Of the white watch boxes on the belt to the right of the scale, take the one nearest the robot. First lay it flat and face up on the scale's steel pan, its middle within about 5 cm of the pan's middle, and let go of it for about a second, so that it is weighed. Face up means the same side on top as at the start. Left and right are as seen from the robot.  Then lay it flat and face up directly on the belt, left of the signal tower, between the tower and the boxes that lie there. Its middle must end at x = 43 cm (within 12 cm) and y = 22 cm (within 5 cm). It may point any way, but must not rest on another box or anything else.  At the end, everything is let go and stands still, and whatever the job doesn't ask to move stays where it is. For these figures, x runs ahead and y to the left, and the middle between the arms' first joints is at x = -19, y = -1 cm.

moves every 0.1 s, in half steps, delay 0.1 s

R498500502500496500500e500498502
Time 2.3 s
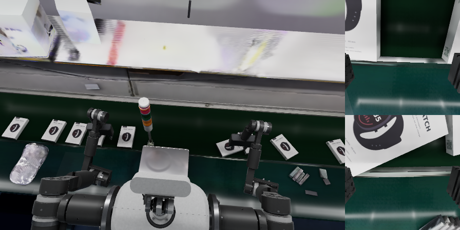C557 R610804383501600500600499491080e613785317 L393807402499600499600501495080e388786335

R497496510500488500500e505494508
R490496519500478500500e509488513
R484494525498466500500e514482521
R481494532498456500500e518476527
R477494536498448500500e523472530
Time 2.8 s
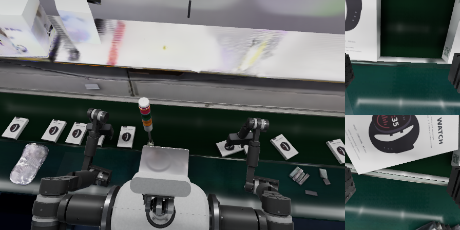C557 R606804386500600498599500512080e614783319 L393807402499600499600501495080e388786335

R475494536498442500500e527466532
R475494536496438500500e527462534
R479496534494434501500e529456538
R483498532492432501500e533452537
R490500527492432501500e535448537
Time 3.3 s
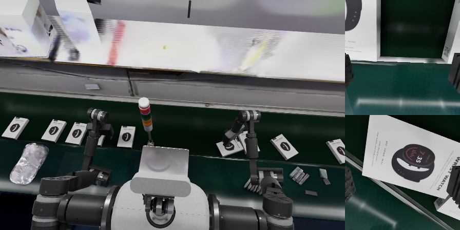C557 R597805395499600494575505566080e620774327 L393807402499600499600501495080e388786335

R498502522492434501500e535448533
R508504519490436499500e535444533
R515504517488440499500e535442531
R523504514488444501500e535442529
R533504511488448501500e536442525
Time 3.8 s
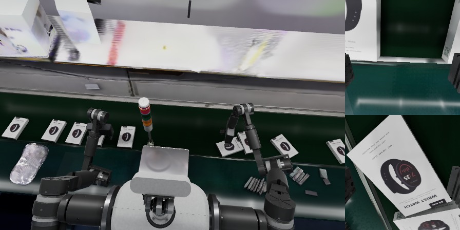C557 R596807400502599485522514596080e629761335 L393807402499600499600501495080e388786335

R541504511488454501500e534444521
R545502508490462501500e532448517
R547500508492466501500e529452514
R547498506492470501500e525456512
R543496504492476503500e521460510
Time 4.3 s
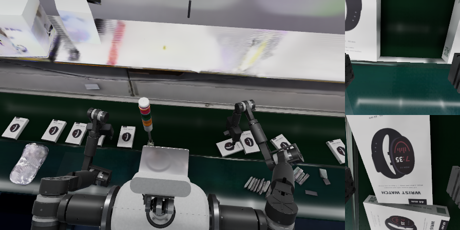C557 R604809401507597477482524595080e636749340 L393807402499600499600501495080e388786335

R539496505494484501500e519468506
R533496505496488500500e514476505
R520494504498494500500e510486501
R512494503e506494499
R506496501
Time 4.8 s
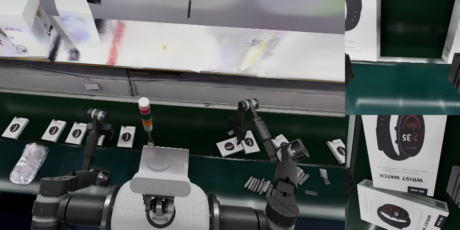C557 R610809402508596474470527591080e639743341 L393807402499600499600501495080e388786335

R504498502
R504498502
R506496501
R504498502
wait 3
R506508503
R514518505
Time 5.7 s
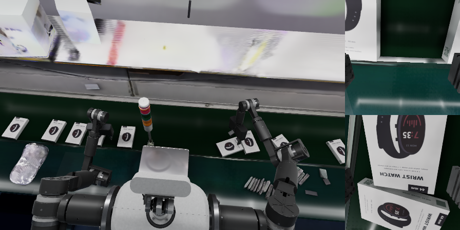C557 R611809402508596474470527591080e639742341 L393807402499600499600501495080e388786335

R514522505
R512516505
R512518505
R513522507
R515524507
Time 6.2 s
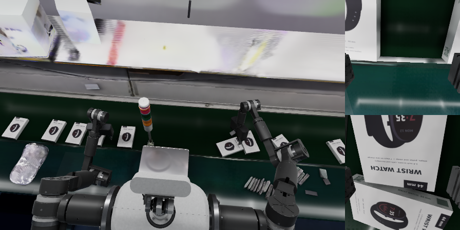C557 R614814404508596474470527591080e639743341 L393807402499600499600501495080e388786335

R510516503
R504518500
R500526500
R500530500
R500526498
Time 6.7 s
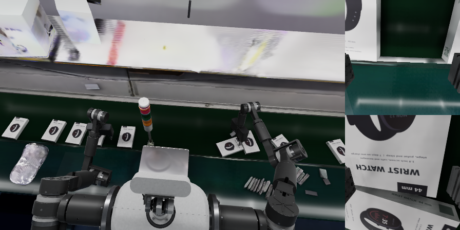C557 R616820405508596474470527591080e638744341 L393807402499600499600501495080e388786335

R501514488
R504504482500504500500
R506500477500514500500
R506500475500520500500
R504502478500520500500
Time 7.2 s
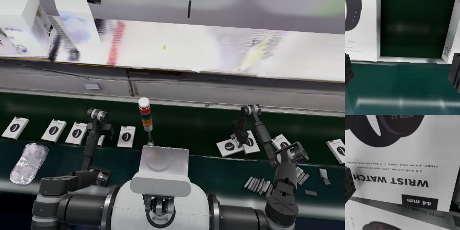C557 R617822401506596474476526593080e640747338 L393807402499600499600501495080e388786335

R504502478500520500500
R502502476500520500500
R502502476500520500500
R502502476500518500500
R502502476500518500500
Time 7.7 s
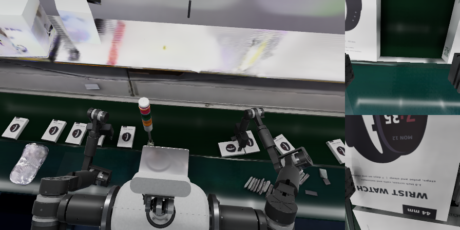C557 R617822396501597474494526596080e645749333 L393807402499600499600501495080e388786335

R502502476500518500500
R502502476498516500500
R491502491498512500500
R480502504500508500500
R472502506
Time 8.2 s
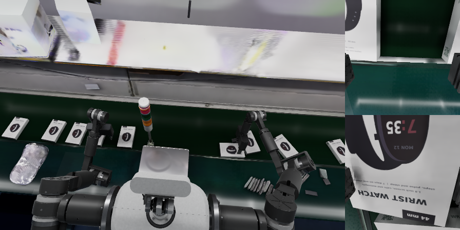C557 R616822391497596473508527596081e648751329 L393807402499600499600501495080e388786335

R472500504
R482500502
R484500501
R482500502
R482500502
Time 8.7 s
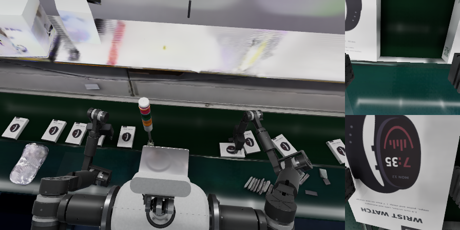C557 R611822392497596474509527596081e645753331 L393807402499600499600501495080e388786335

R484500501
R484500501
R486500501
R488500501
R488500501
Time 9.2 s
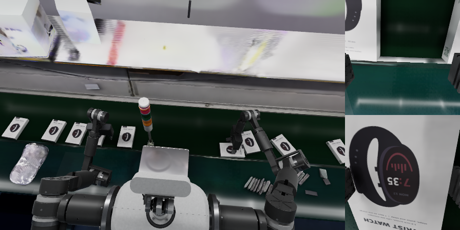C557 R607823392496596473509527596081e643753332 L393807402499600499600501495080e388786335

R490500499
R492500497
R492500497
R492502497
R492502499
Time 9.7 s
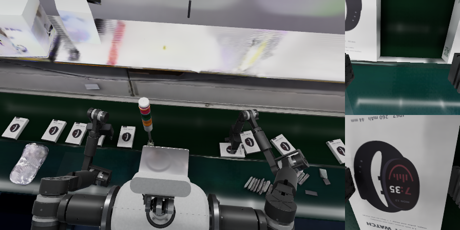C557 R605822392497596474509526596081e642754332 L393807402499600499600501495080e388786335

R494500499
R498500496
R500500496
R500500496
R500500496
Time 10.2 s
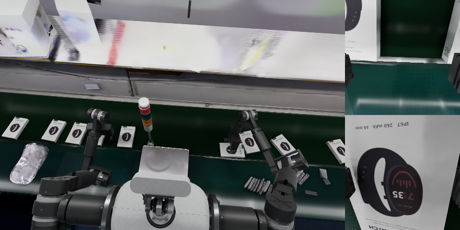C557 R604822392497596474509526596081e642754332 L393807402499600499600501495080e388786335

R499502494
R497500494
R497500494
R499502494
R499502494
